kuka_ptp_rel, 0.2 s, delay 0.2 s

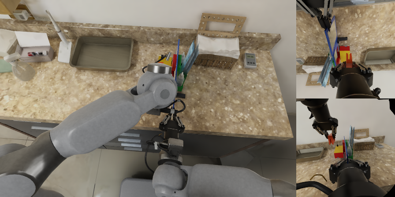R joints -92 -64 95 134 157 26 79, 468 -52 150, 94 -6 -33, -7 -100 -2, 4. L joints -88 -72 88 -86 -7 -31 64, 577 11 214, 64 -3 -77, 6 100 2, 20. Camera 176 24 821, 43 3 -90, 8 -100 0

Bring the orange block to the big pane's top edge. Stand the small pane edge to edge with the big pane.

R: PTP_REL {A1 -0.05, A2 0.03, A3 -0.15, A4 0.01, A5 -0.12, A6 0.02, A7 -0.07}
R: GRIP(0.0)
L: PTP_REL {A1 0.18, A2 -1.42, A3 -0.30, A4 1.13, A5 -0.54, A6 0.39, A7 0.40}
L: GRIP(0.0)
